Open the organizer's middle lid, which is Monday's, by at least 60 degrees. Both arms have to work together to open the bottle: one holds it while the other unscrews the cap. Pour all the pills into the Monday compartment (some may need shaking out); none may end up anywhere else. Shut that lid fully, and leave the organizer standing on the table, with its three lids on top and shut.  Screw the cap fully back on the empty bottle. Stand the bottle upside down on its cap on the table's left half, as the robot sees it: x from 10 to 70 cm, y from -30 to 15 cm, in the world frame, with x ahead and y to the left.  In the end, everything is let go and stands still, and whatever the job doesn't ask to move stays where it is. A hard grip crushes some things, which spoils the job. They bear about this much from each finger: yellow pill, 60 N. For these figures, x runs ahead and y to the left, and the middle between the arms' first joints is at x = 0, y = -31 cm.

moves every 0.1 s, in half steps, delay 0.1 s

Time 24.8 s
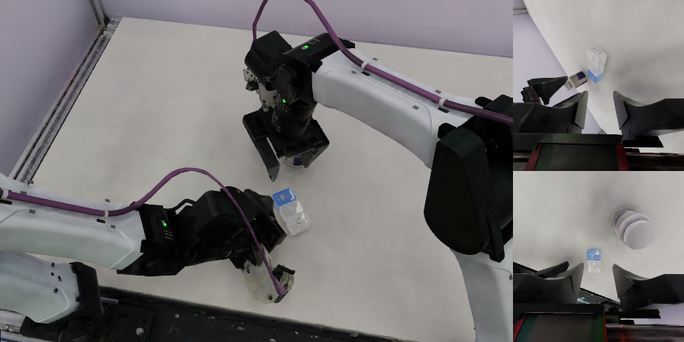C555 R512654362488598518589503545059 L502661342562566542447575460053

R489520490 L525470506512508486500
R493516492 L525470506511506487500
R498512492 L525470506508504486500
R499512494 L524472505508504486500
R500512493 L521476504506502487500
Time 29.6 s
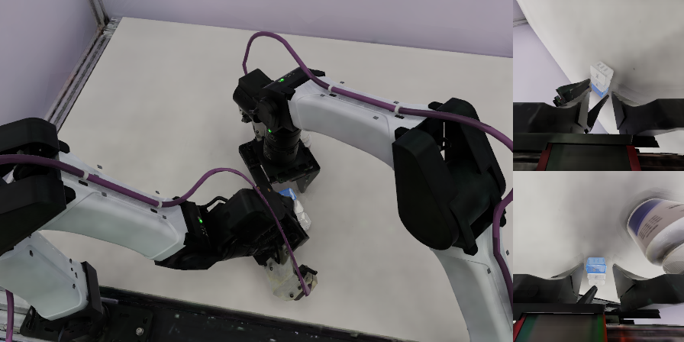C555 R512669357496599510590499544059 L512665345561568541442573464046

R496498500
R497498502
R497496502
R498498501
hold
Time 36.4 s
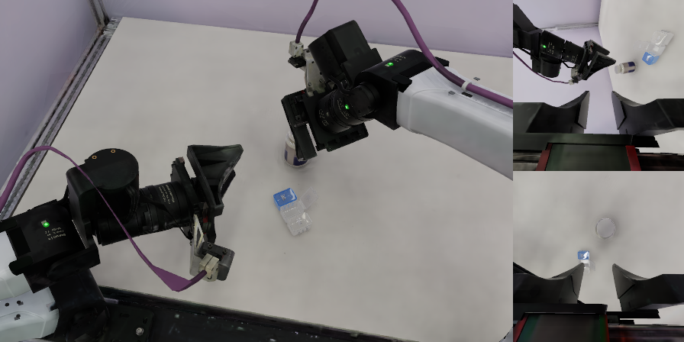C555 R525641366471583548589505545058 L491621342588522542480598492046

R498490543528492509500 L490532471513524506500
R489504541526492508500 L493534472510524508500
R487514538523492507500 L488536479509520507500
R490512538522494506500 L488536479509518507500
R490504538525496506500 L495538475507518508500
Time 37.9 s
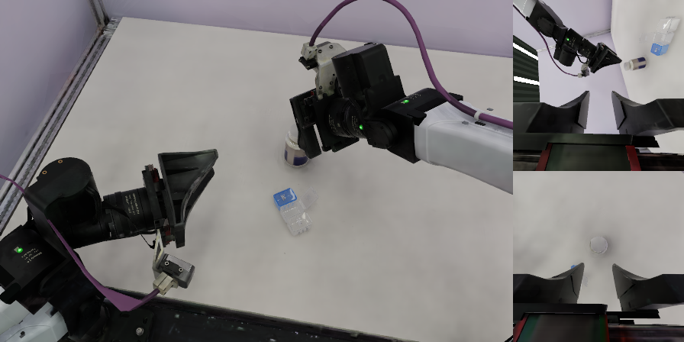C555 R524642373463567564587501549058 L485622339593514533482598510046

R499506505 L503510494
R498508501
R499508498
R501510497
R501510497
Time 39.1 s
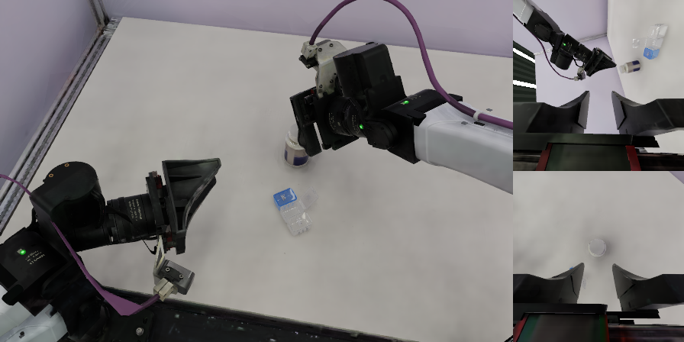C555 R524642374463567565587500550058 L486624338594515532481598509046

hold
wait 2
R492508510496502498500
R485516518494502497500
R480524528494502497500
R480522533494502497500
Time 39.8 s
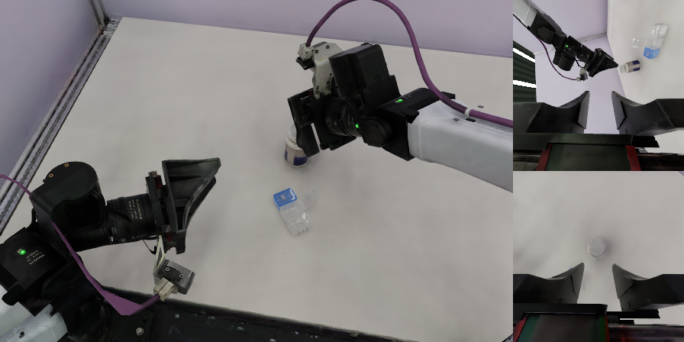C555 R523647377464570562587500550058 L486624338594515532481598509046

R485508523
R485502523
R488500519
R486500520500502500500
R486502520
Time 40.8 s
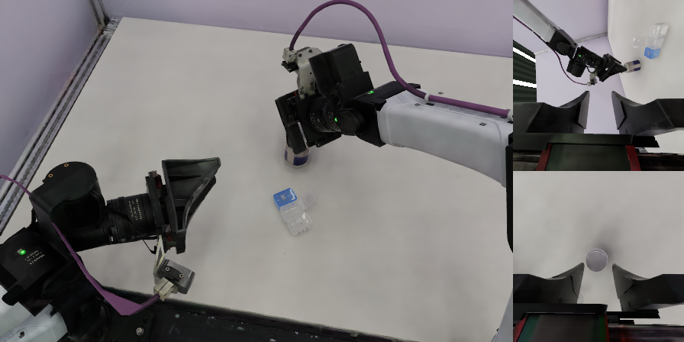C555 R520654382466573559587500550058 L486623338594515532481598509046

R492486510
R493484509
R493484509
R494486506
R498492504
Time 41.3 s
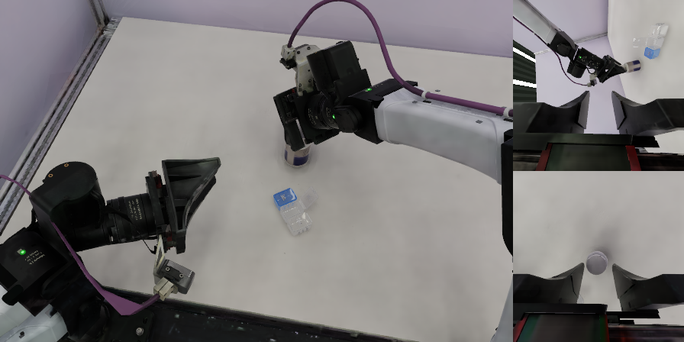C555 R519652383465572560587500550058 L486623338594515532481598509046

R498498501
hold
hold
hold
hold
R496500498499498498460 L500500500500500500527
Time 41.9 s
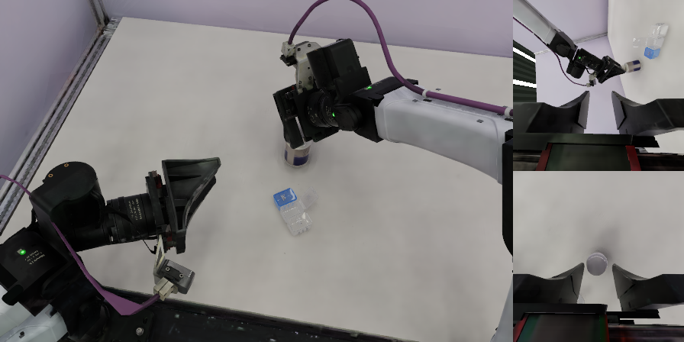C555 R519652383465571561587500549058 L486623338594515532481598509046

R494500497499498498460 L500500500500500500527
R494500497499498498460 L500500500500500500519
R496502498500498500462
R497500499500498500462
R499500498500498500462
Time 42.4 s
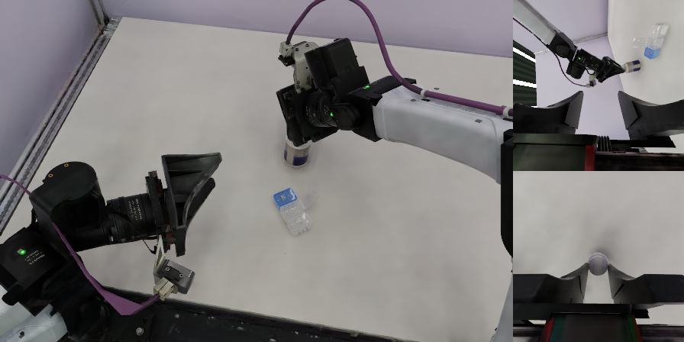C555 R518652383466572560587500549039 L486623338594515532481598509072

R499470498
R499442498
R504414502494502510490
R509396507489506520490
R512418500489506520490
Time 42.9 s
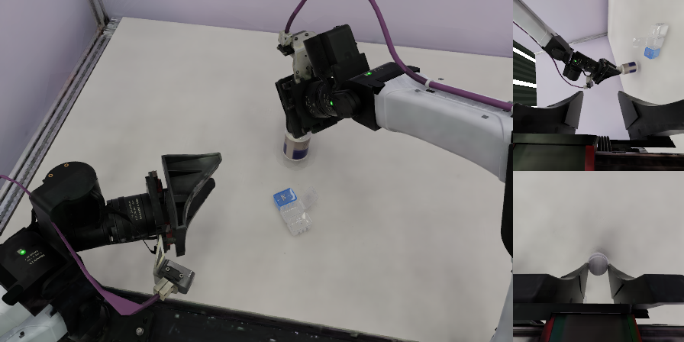C555 R517642385464572560587504548039 L486623338594515532481598509072

R520428498482510529490
R526438494476512535490
R525430495471514542490 L512490521503498498500
R520420502473514548490 L525480543509496495500
R517422502469514550490 L535474563512492493500
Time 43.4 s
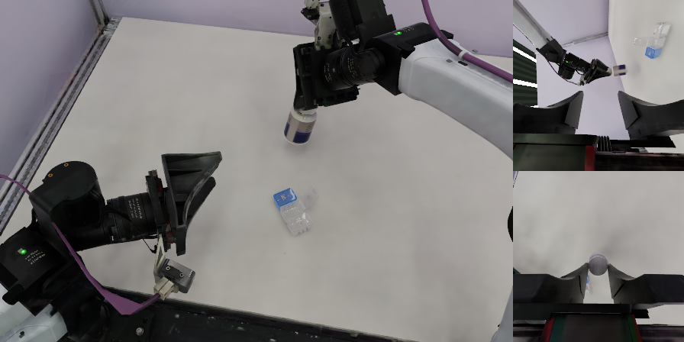C555 R522633388458572555589523538039 L487623340594514532482598510072

R512432497468512552490 L540464572517490490500
R510440494463510552490 L539442570525490483500
R509452495460510551490 L539420570532490479500
R509456495458508550490 L542408571534492475500
R510454494458508550490 L543398572536492474500
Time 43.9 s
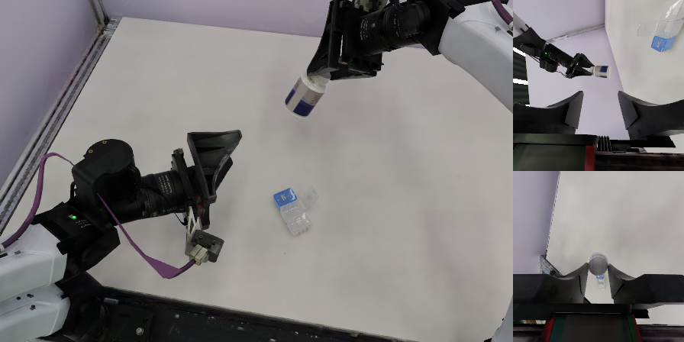C555 R526620391444566550582552522039 L493626353591515539480598509072

R510448494459508552490 L544392571538492473500
R511442491459508552490 L543394570536490474500
R510440494460508554490 L543394570535490473500
R510440494459506552490 L543400570533490474500
R509442492460504551490 L540412567530490476500
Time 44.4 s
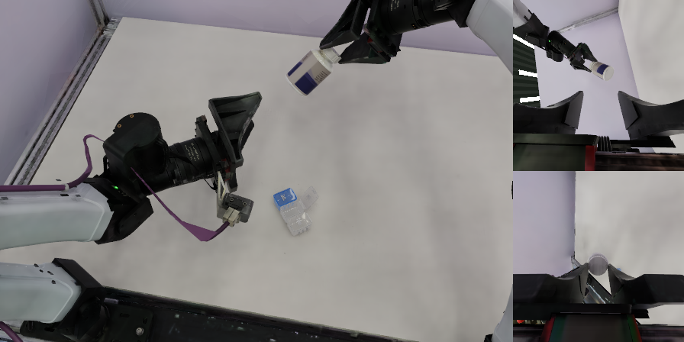C555 R530611394432559543566575502039 L501619367590502544488597520072

R507448491465502546490 L533420557527492479500
R505454488468500540490 L529426546524494481500
R501464486476498530490 L520436530519496484500
R502466487481496527490 L519446524515496486500
R502472487482496525490 L518454522515496489500
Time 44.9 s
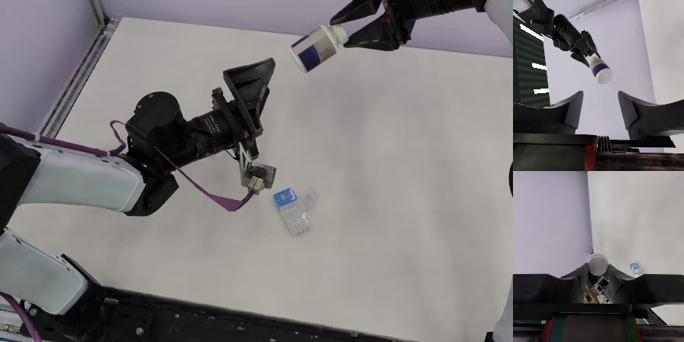C555 R532605395424551539551585487039 L506612375588492547494596528072

R506472490484496524490 L519460524513496490500
R508474493484496521490 L519462524511496491500
R507476491486496520490 L517462520511496491500
R507476491486496520490 L518462519511498491500
R506478490486496520490 L518462519511498491500
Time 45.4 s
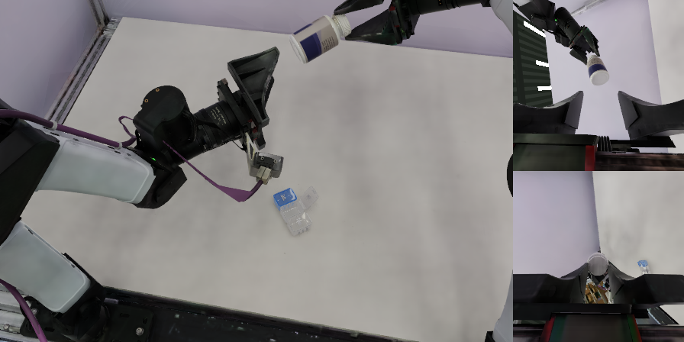C555 R533602396420548537544588481039 L508610379587488549496595531072

R506478490490496518490 L517466518509498492500
R506482490492496514490 L512468512508498493500
R503486489494496513490 L511470507508498493500
R503488489494494510490 L509472504506498494500
R503488489496494509490 L510474506506500494500
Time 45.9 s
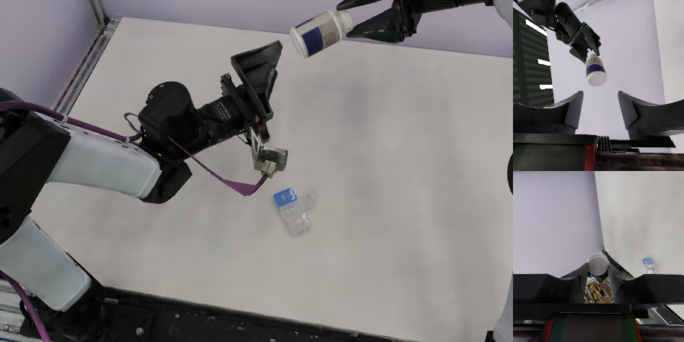C555 R533601396419546536540589477039 L508609381586486549496595532072

R503488489498494508490 L510474506506500494500
R504492491498496508490 L508478505505500497500
R502494492499496505490 L505488501
R499498494 L502496499
R498500497
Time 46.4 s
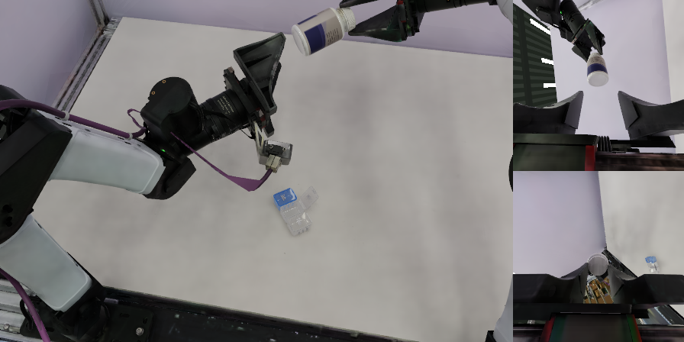C555 R534599395416543534537590477039 L510606381586483549499594535072

hold
hold
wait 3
L507492508502502499500
L515484514503504501500
L531480521504506500500
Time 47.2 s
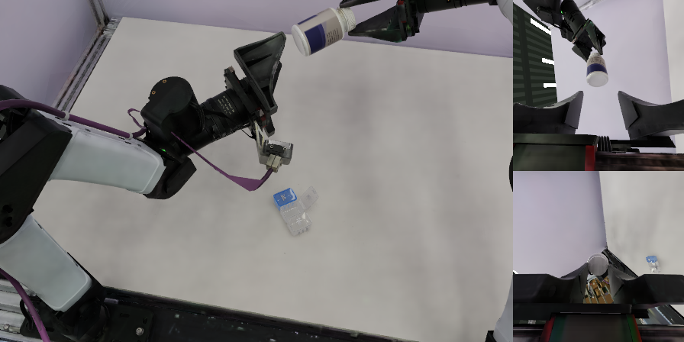C555 R534599395416543533537590477039 L510604382585481548500593536072

L545490525503510501500
L554506524499510503500
L554512521499510503500
L547512512499510503500
L540508509499510503500
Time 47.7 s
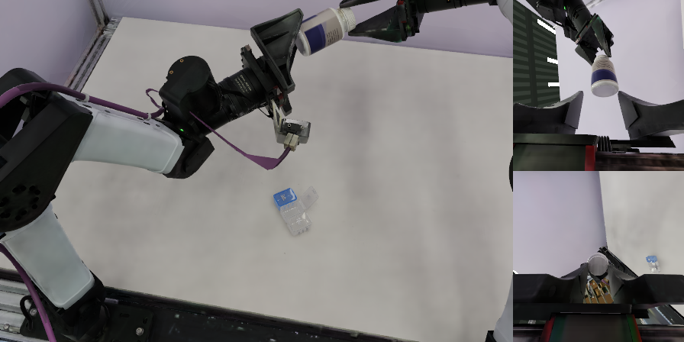C555 R534599395416543533537590477039 L518600388586478546503592539072

L535508508499508503500
L532508507499508503500
L531512505499508503500
L525516504498506504500
L524516502498506504500
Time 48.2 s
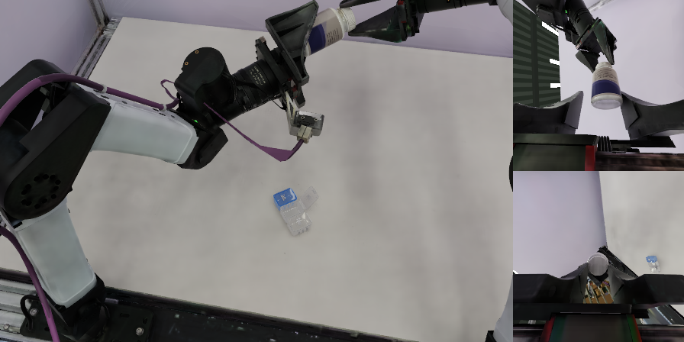C555 R534599395416543533537590477039 L522598390587476544505591540072

L524514502498506504500
L525514504499506503500
L524516505498506504500
L517518502498506504500
L513516499498506504500
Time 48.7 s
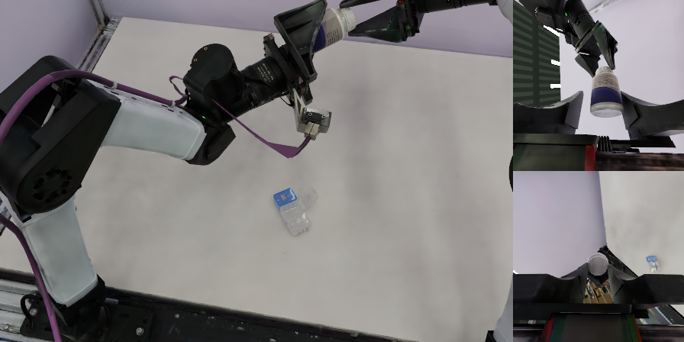C555 R534599395416543533537590477039 L525598390587476543505591541072

L511516498498506504500
L511516498498504504500
L509518499498504504500
L509518499498504504500
L508516498498504504500
L506510499
L503504498
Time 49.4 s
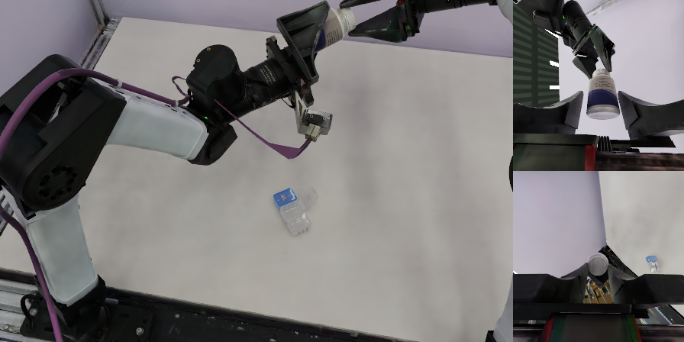C555 R534599395416543533537590477039 L526600391588477542505592540072

hold
hold
L500500500500500500460
L500500500500500500460
L500500500500500500460
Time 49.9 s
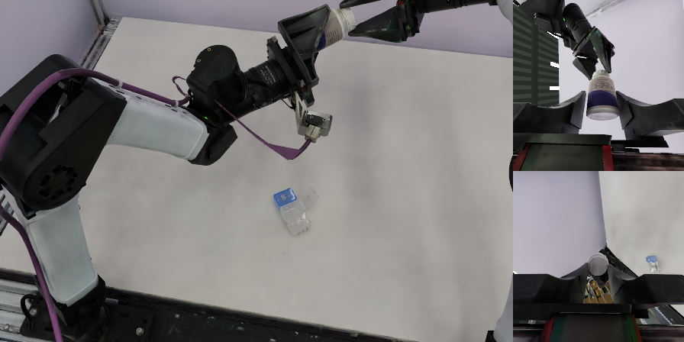C555 R534599395416543533537590477039 L526600390588478541505592540050

L499496498502500499460
L499496498502500499460
L499496498502500499460
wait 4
L499498498478506490490
L499498498457512479490
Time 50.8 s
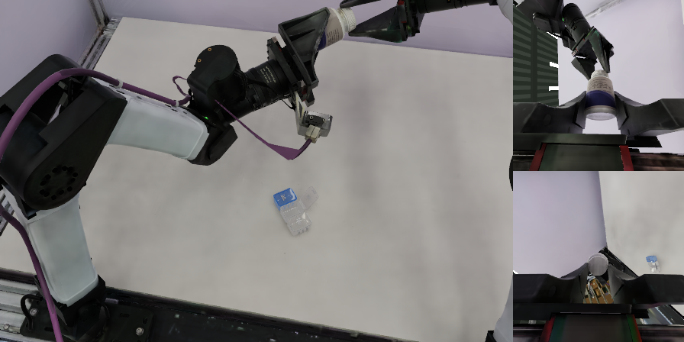C555 R534599395416543533537590477039 L526600390588478541505592539050

L499498498436518470490
L499496498423522464490
R500496500 L496492498416524464490
R500496500 L496492498413524463490
R500496500 L496492498412524461490
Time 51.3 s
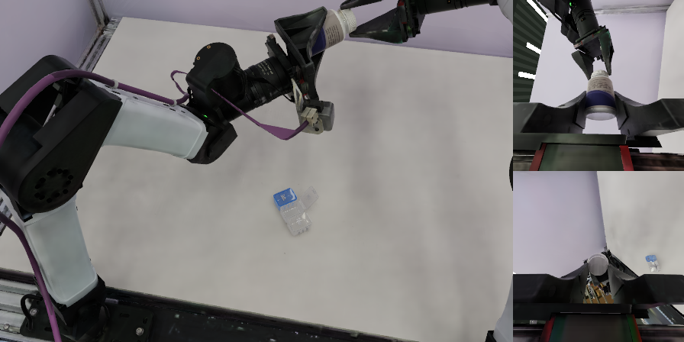C555 R534600395417544533537589475039 L527601391588478541524597501050

R497496499 L497492495412524461490
R497496499 L496490493412526461490
R497496499 L496490493412526461490
R500494500 L496488493414526460490
R500494500 L495488491414526460490
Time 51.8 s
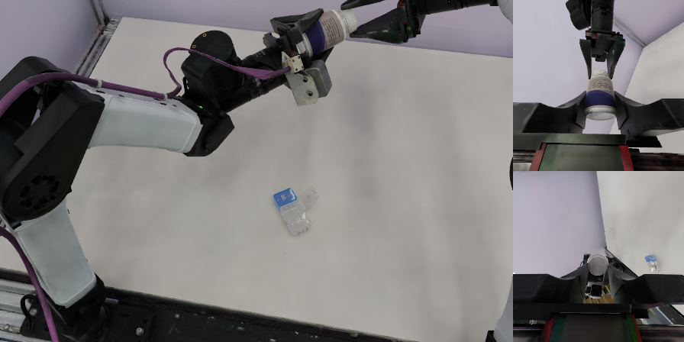C555 R534600396417544534537590476039 L527601391588478542543575449050

R499494498 L494488490414526460490
R498496497 L492488491414528460490
R499496498 L492488491414528460490
L492488491412528461490
L488488488434520471490
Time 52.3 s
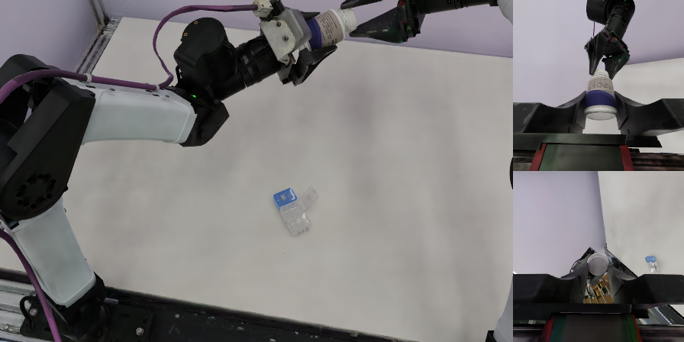C555 R534600396416543533537590477039 L526602391588477541547536419050

L483490487457512481490
L476492484476504491490
L470494481486502496490
L468496482490500499490
L468498482493500500490
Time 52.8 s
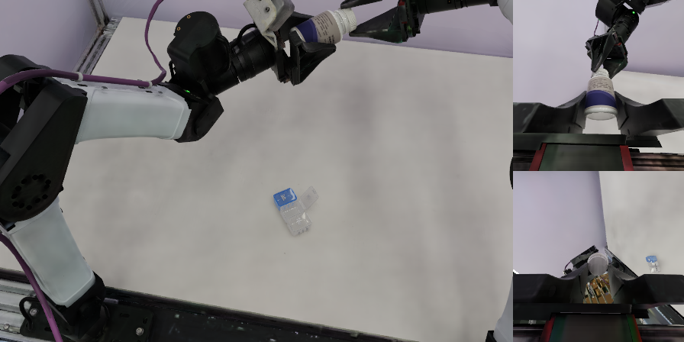C555 R534599395416542533536590477039 L524601389589478541545518413050

L469498483495498499490
L467504487493496500490
L465506488494496501490
L465502492496496500490
L471502494496496500490
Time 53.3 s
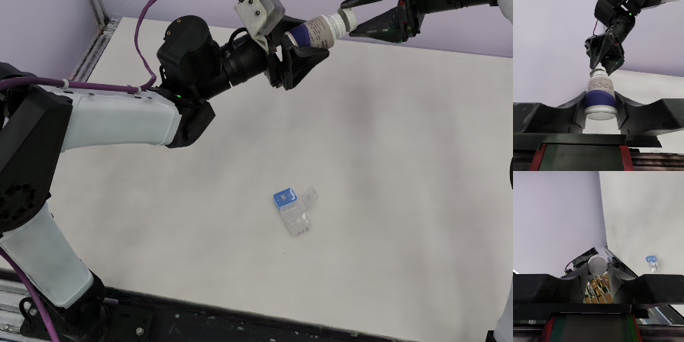C555 R534599395416542533536590477039 L522601387588479541545518413050

L476502495
L481504495496496500490
L482504497
L482504497
L482502497
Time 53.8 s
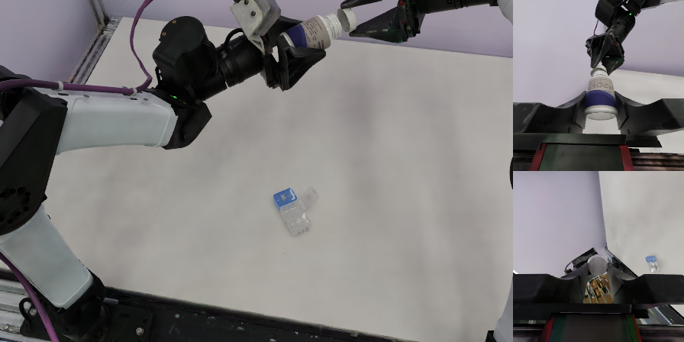C555 R534599395416543533537590477039 L521602387588479542545518413050

L485500497
L488498500
L496502500
L498508501
L501508502
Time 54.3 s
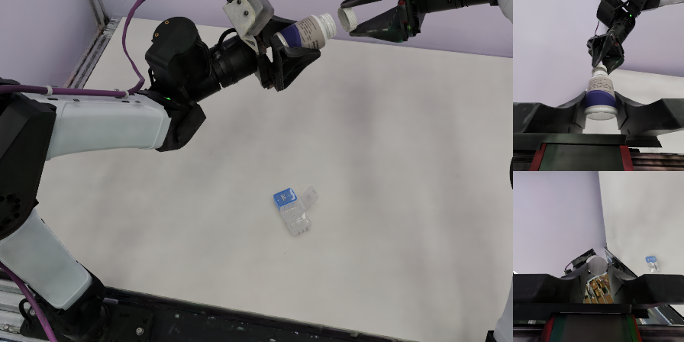C555 R534599395416543533537590477039 L519601386588479543546517413050

L501504502
hold
hold
L479512487495500499490
L455522471490502499490
L440526461489502497490
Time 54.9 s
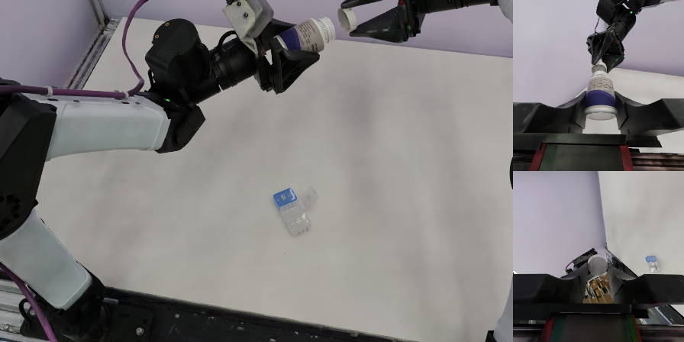C555 R534599395416543533537590477039 L517605385588483544547513413050

L452520449482506492490
L472520440472510488490
L489530434462512487490
L496540435456512489490
L502544436453510488490
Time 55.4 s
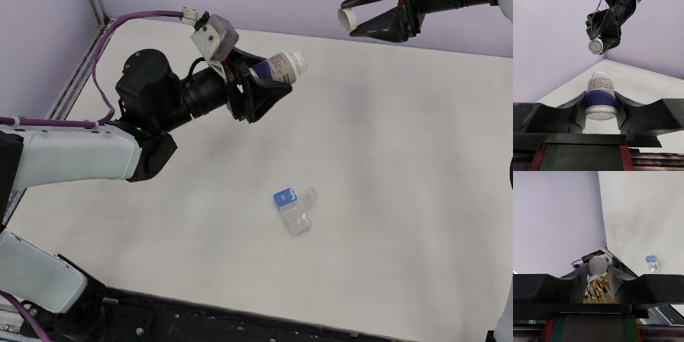C555 R534599395416543533537590477039 L508612376588488547546495411050

L503550438450510490490
L506554436448508491490
L504554440447506492490
L502554441447504492490
L501556442445502493490
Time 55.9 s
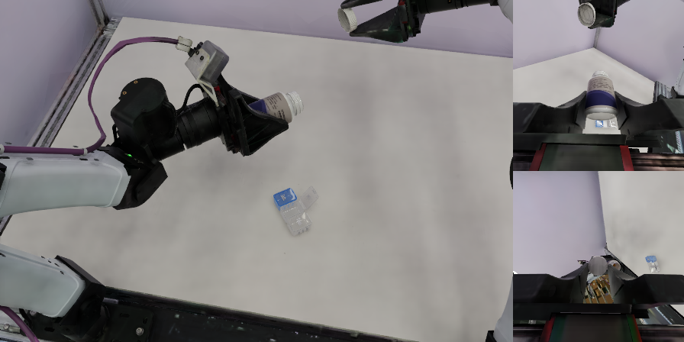C555 R534599395416543533537590477039 L507622364589498545541465416050

L501558442445500493490
L501558442445498493490
L501558442445498493490
L499556443445496493490
L499558447445496493490
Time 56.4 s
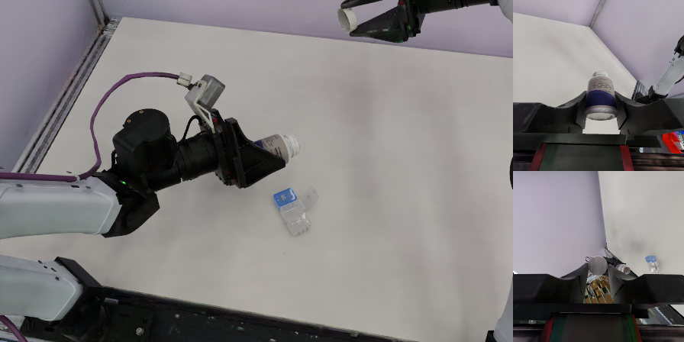C555 R534599395416543533537590477039 L506634352589510544540438433050

L499560452448494494490
L499562463450494494490
L501558474453492495490
L504550484462494495490
L508534490471494494490
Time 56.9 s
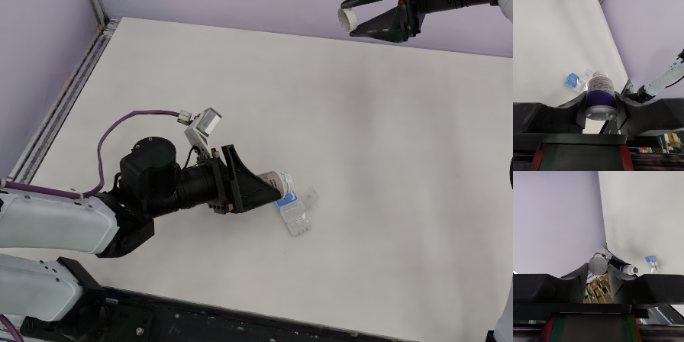C555 R534599395416543533537590477039 L504647345587525543543420459050

L510520497482496492490
L511512498488498491490
L509508499491500493490
L509508499491500493490
L509506499494500494490
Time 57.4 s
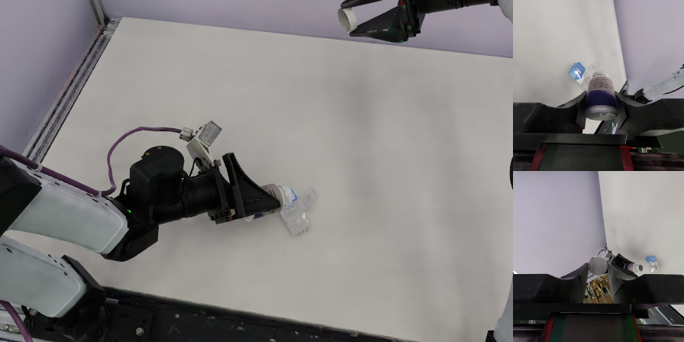C555 R534599395416543533537590477039 L505653344586530542544415471050

L509508499494500494490
L509508499497500495490
L508500498
L507494500503502494490
L507490500504502495490
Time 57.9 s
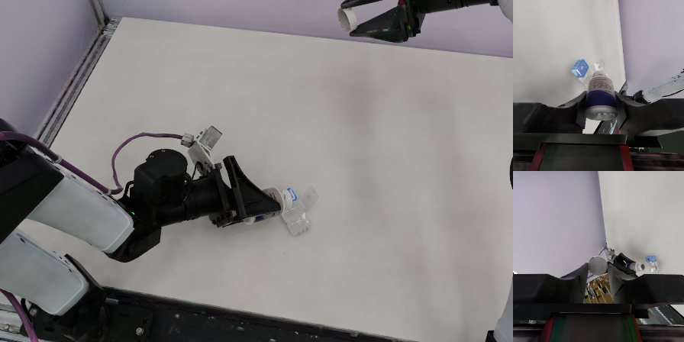C555 R534599395416543533537590477039 L505655344585531542543413476050

L509492499504502495490
L506494499
L506494499505502497490
L506494499
L504496500
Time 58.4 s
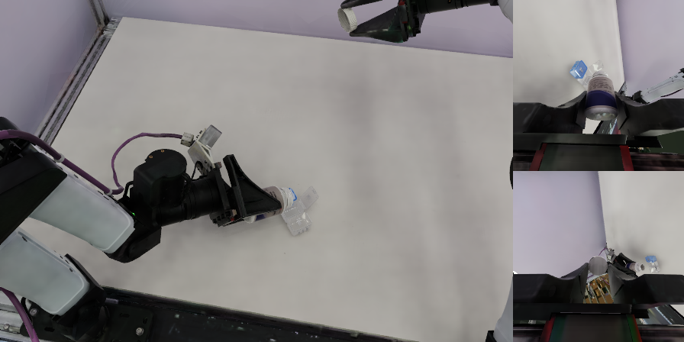C555 R534599395416543533537590477039 L505654345586529542542413476050

hold
hold
hold
hold
hold
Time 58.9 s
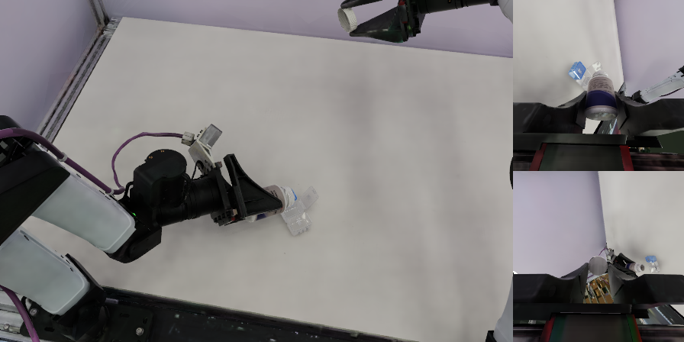C555 R534599395416543533537590477039 L506654344586528542541413474050

hold
L500518496496500509490
L500536493492498518490
L502542492488498523490
L500542496486498524490
L499530503488498523490
L502516508491498519490
L504508507492500518490
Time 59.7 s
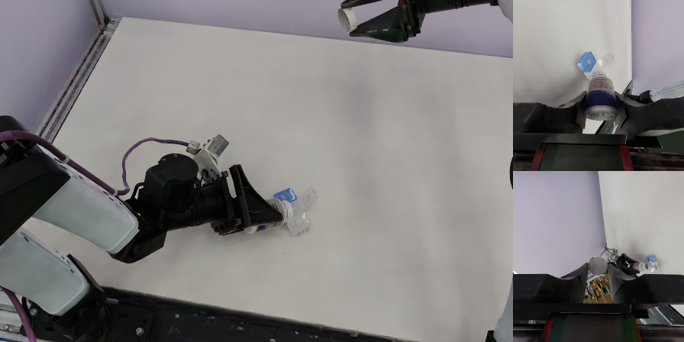C555 R534599395416543533537590477039 L505662342581543539553417481050

L504502507492500518490
L504498507492500518490
L503496505493500516490
L503494505493500516490
L502494503491500517490
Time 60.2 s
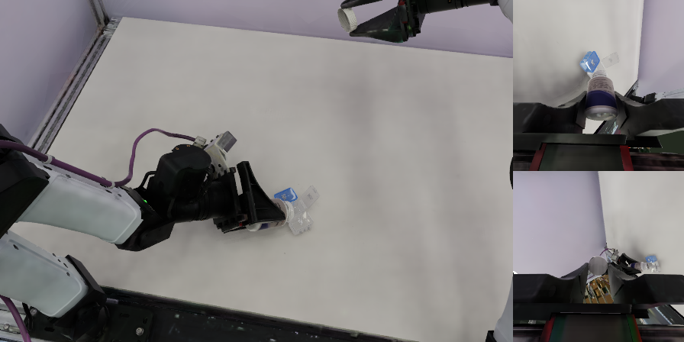C555 R534599395416543533537590477039 L506662343577552537560422484050

L503490505491500517490
L503488505493500516490
L502488503493500516490
L501490502493500516490
L501490502493500516490
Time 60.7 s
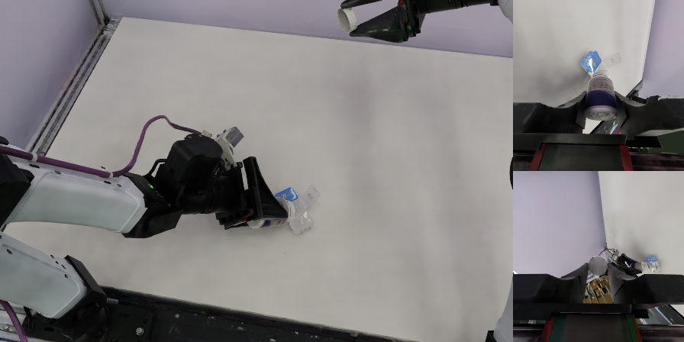C555 R534599395416543533537590477039 L507661343573559535566426487050

L502486503493500516490
L500486504493500516490
L500486504493500516490
L499486503493500516490
L500488500491500517490
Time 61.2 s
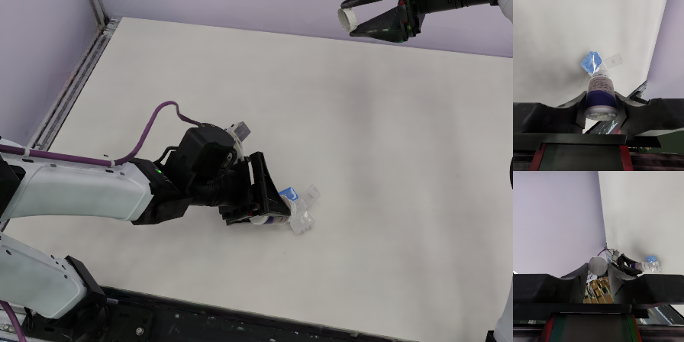C555 R534599395416543533537590477039 L508660344568565533571431489050

L500490500491500517490
L498492501492500518490
L497496499491500519490
L495500499489500520490
L494502497487500521490
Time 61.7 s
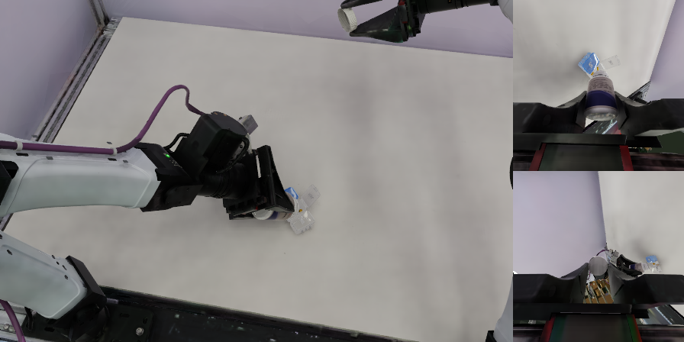C555 R534599395416543533537590477039 L509658345563572530577436491050

L491502496488500523490
L492502495486500524490
L492502495487500526490
L491502496484500528490
L490502494485498530490
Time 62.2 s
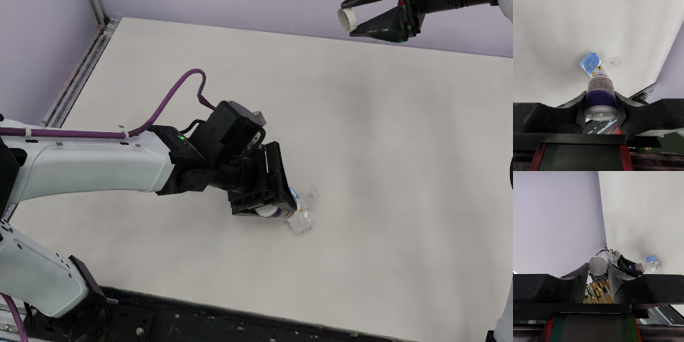C555 R534599395416543533537590477039 L510658345556579526582444494050

L487500494483498531490
L485502490483498533490
L483502491479498535490
L483502491478498538490
L482502490478498541490
